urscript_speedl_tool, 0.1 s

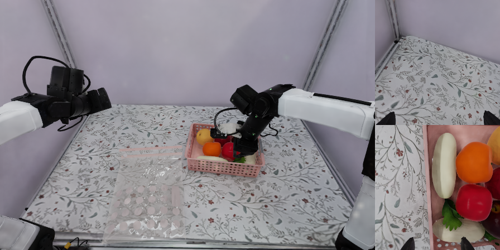R 163 520 483, -23 96 16, 17 -13 98, 45. L -324 394 587, -5 52 85, 96 -22 19, 89. Camera 668, -1 64 76, 100 1 0

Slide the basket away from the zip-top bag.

speedl(in_tool([-0.002, -0.003, 0.000, 0.00, 0.00, 0.00]), a=5) # right
rq_move(130) # right
speedl(in_tool([0.000, 0.000, 0.000, 0.00, 0.00, 0.00]), a=5) # left
rq_move(0) # left
